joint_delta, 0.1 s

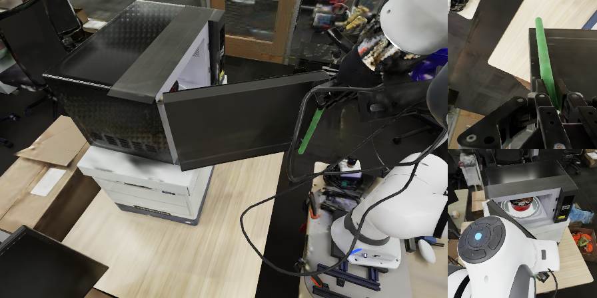R joints -29 -67 16 -136 1 90 37, 259 -47 525, 21 -34 -92, 84 54 -1, 15. Camera 345 390 863, 19 -58 -79, -95 -32 0

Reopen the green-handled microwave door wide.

R456456602551553395660485
